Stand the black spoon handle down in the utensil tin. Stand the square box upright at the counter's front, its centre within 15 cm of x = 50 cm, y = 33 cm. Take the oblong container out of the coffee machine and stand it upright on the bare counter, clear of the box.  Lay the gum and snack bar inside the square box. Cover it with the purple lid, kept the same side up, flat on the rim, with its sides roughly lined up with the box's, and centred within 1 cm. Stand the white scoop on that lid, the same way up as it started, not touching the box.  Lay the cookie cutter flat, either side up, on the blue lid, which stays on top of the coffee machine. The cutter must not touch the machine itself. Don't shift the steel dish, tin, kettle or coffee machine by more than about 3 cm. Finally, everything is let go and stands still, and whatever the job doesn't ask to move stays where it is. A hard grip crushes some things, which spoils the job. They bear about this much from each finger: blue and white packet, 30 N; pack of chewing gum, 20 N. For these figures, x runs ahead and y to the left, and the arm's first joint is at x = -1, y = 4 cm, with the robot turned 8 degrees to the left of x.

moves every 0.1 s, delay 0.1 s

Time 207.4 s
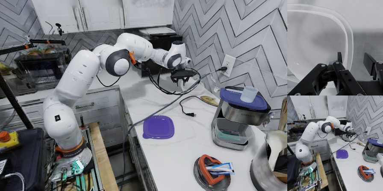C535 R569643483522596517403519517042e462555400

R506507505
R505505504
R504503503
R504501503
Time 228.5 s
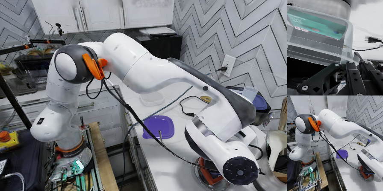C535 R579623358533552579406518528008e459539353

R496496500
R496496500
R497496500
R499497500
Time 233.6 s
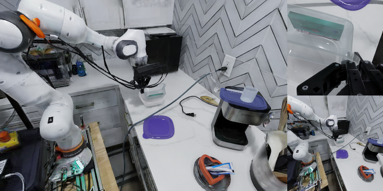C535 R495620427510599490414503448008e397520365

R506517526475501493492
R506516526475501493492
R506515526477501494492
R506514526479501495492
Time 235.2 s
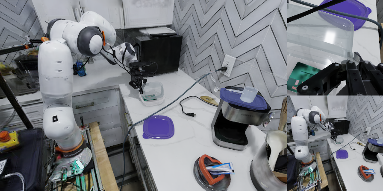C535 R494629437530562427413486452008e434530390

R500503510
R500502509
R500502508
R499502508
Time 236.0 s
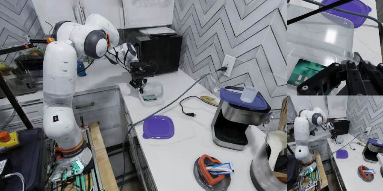C535 R495630440529561426413485454008e437533393

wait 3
R501495496502500500493
R502491492503500500493
R503481488510500502492
R504473484516500505493
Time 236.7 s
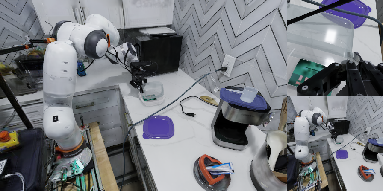C535 R495629440529562427412486454008e436532392

R501472486522499508493
R498471487525498508492
R495475490527497508493
R493478491527497507493
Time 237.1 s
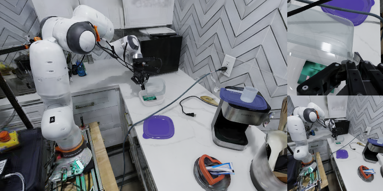C535 R497622440522577440412489453008e428526384

R491483494527497507492
R491486496527497507493
R489491502528498507493
R488494507528498507492
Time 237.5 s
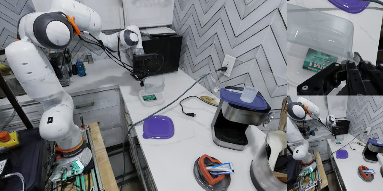C535 R495617441515591462413494451008e414521376

R488497508525498506493
R488499509522498505492
R489501508518498503492
R490502508515498502493
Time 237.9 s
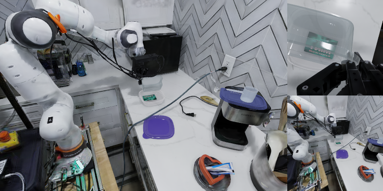C535 R491616444508598483413498450008e406520372

R488502513518499503492
R485503518522499505493
R483503522526499506493
R483502522528499506493
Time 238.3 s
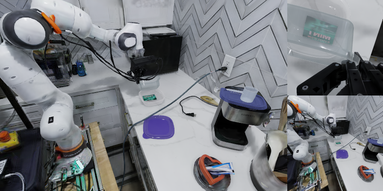C535 R487617450502600498413501451008e403520370

R483502522529500505493
R483501522529500504493
R484502523529500504493
R486503524529501504493
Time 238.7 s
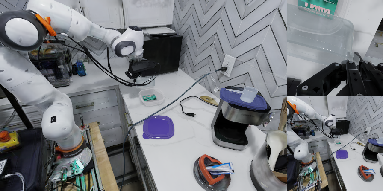C535 R481618459492597524413505452008e401520366

R491506528529501503493
R495509531528502503493
R501512534526502502492
R506516537525502502492
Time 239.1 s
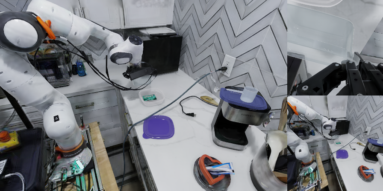C535 R475620470486585550412512454008e402520365

R510518539523502502492
R512520539522502502493
R515515527515502500493
R517518522512503499493
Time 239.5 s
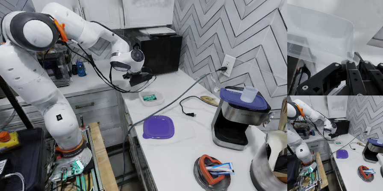C535 R473624482480571568411516458008e409520369

R518519518510503498493
R517518515509503497492
R516520509506503497493
R516520504504503496492
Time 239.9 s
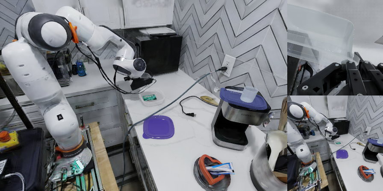C535 R473629488479563574410517459008e416521374

R516517500502503496492
R516515498502503495492
R516512497501503495493
R515511497501503495492
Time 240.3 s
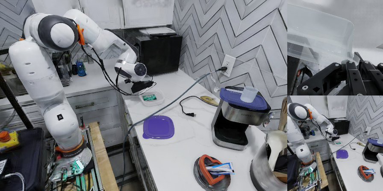C535 R473634489478562576410518460008e420522377

R515509497501503496493
R514509496501504496492
R515510496501504496492
R514508496500503495493
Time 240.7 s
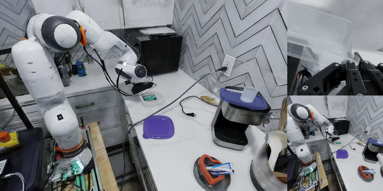C535 R473636490478561576410518460008e421523378

R514506495500503495492
R514504495500503495520
R514504495500503496519
R514504495500503496519
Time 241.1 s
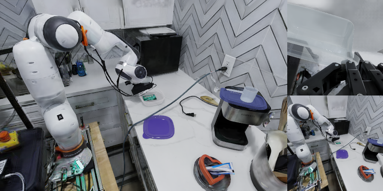C535 R473637490478561576410518460013e422523378

R514504495500503496509
R512503496500503497500
R507502497500502498500
R503501499
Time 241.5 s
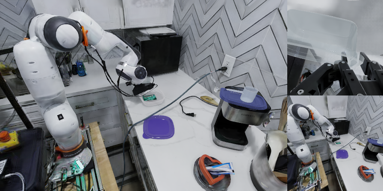C535 R477638489482562576410521462027e422523379

hold
hold
hold
hold
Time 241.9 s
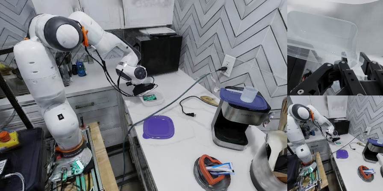C535 R477638489483562576410521462027e422523379

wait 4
R500494498
R501488496
R502472491
R502457485
R505452475499503501500
R507453466499506502500
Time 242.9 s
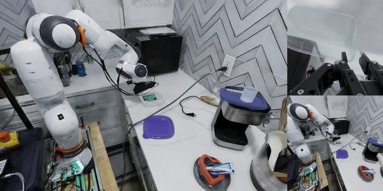C535 R479633488484562577410523463027e420522376

R509469456497510503500
R510484449496512504500
R512495446495514505500
R514500446495515505500
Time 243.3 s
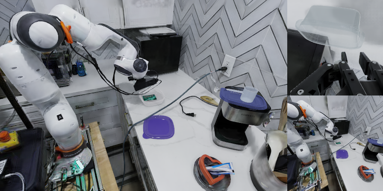C535 R486623479492562578407522472027e412520369

R515501447494516504500
R516500449494516504500
R515499449494516504500
R516499450495516504500
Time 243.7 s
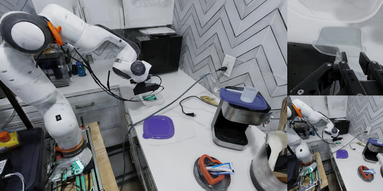C535 R493624466502565576403519487027e407519364

R516499450495516504500
R516500450495516504500
R516500450495516504500
R517500450495517504500
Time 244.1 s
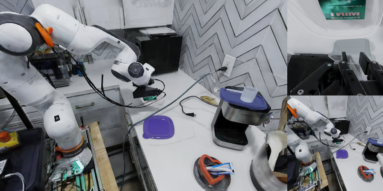C535 R500623453513567573401516503027e403519361

R517500450495517504500
R517499451495517504500
R516499452496516504500
R516500452496516504500
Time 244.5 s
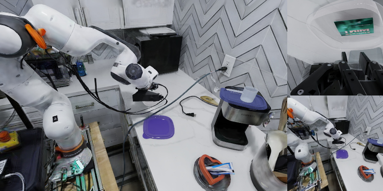C535 R508623440523570567403514519027e400519359

R517500452496517504500
R517501452496517505500
R517501452497517505500
R517501453497517505500
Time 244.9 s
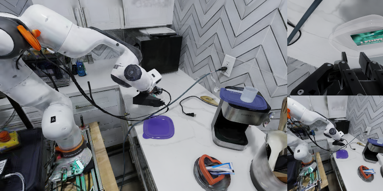C535 R515623427532573561407512534027e399520358

R518501452497517505500
R518501453497517505500
R518501453497517505500
R519501454497517505500
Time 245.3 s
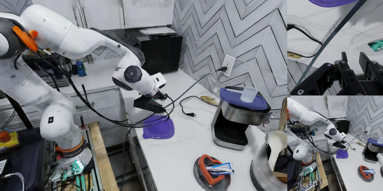C535 R522623414539575554413509549027e398520359

R520501455497517506540
R521502455498517506540
R524502455498517506540
R526503455498517506530
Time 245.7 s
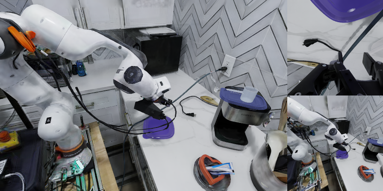C535 R528623400544577546422507562044e399520359

R527503456498517506521
R528504456498517506512
R528504457499517506500
R528504456499517506500
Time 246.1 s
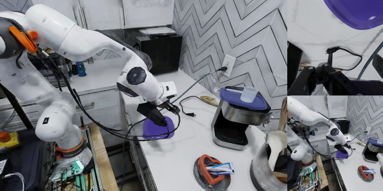C535 R535623387548580538433505574070e402519361

R528503456499518506500
R528503456499518506500
R528503456499518506500
R528504456500517506500
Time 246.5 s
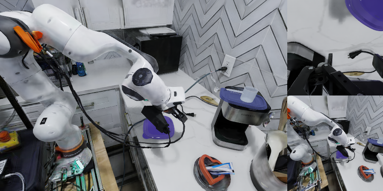C535 R542623375550582529446502584070e407519361

R529504456500517506500
R529504455500518506500
R529504455500518506500
R529504456500518506500
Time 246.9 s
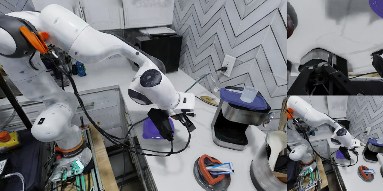C535 R550623362550584521461500592070e414520361

R529504456501518505500
R529504456501518505500
R528504455501518505500
R528504455501517506500
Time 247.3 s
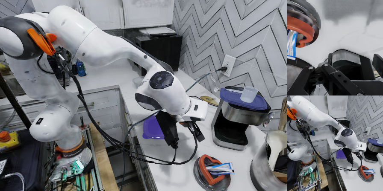C535 R557623349550585514477498597070e421521360

R528504455501517506500
R528504456502517506500
R527504457502517506500
R525504460503516506500
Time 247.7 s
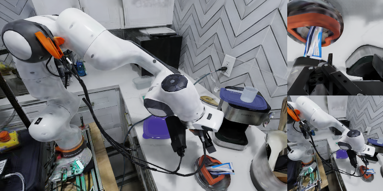C535 R565624336549587506493497600070e429522359

R520504468502513506500
R516504473502511506500
R513504477502510505500
R511503480502509505500
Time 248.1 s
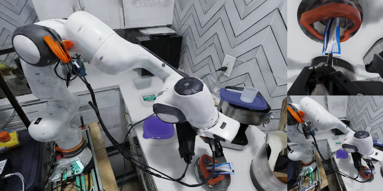C535 R571624327548588502506495600070e435525357

R509503481501508505500
R507503483501507504500
R505503487501505504500
R503503488501505504500
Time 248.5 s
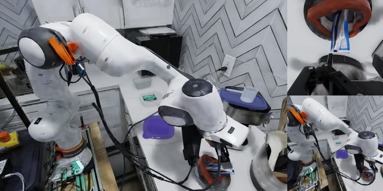C535 R574624323546589500512494599070e439526356

R503502489501505504500
R503502488500505504500
R503502488500505504500
R501503490500504504500
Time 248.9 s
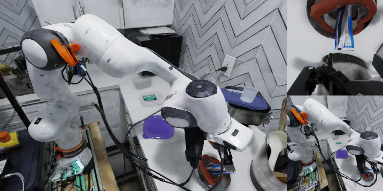C535 R575624320546589498515494599070e440527355

R500503493501503504500
R498503495501502504500
R498502496501502504500
R497502496500502503500
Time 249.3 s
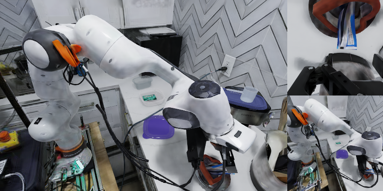C535 R576624319545589498516494598070e441527355

R497502496500502503500
R497502496500502503500
R498502497
hold
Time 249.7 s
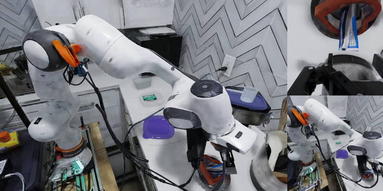C535 R575625318543590497518494598070e442528355

hold
hold
hold
R501500502
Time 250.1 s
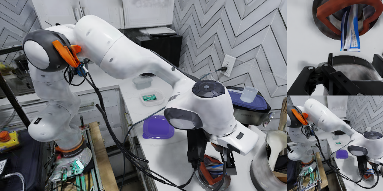C535 R575625318542591497519494598070e442528355

R501499502
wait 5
R501503500
R503506500500502500500
R508512501500504500500
R513517502500506499500
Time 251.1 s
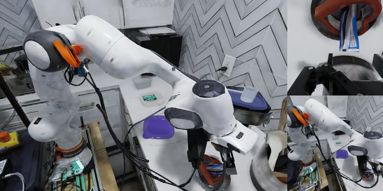C535 R576625318542591497520494598070e443528355

R515517502500505499500
R516515502499505498500
R513509501499503498500
R509504500499502498500
